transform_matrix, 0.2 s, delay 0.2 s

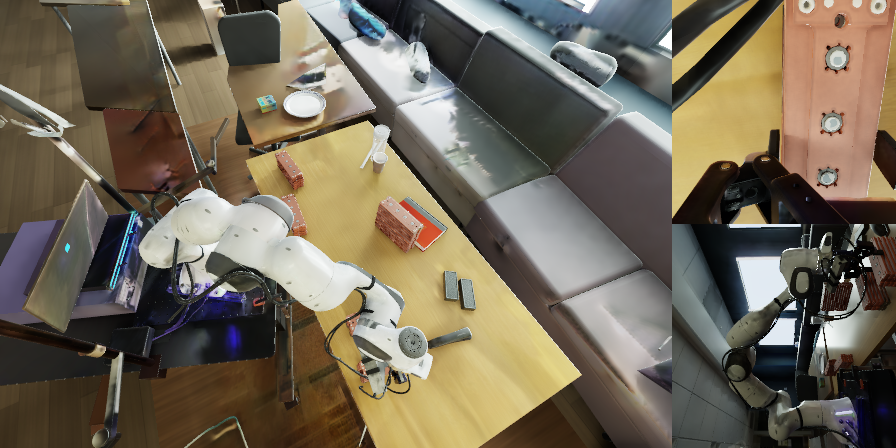R 571 -357 103, -1 1 -100, -21 98 1, 68. Camera 379 -481 1173, 6 53 -84, 100 -10 1
matrix: -0.978 -0.209 -0.011 0.571 -0.209 0.978 0.008 -0.357 0.009 0.010 -1.000 0.103; gripper: 0.068

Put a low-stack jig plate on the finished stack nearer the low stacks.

matrix: -0.978 -0.208 -0.003 0.572 -0.208 0.978 0.002 -0.359 0.002 0.003 -1.000 0.101; gripper: 0.072
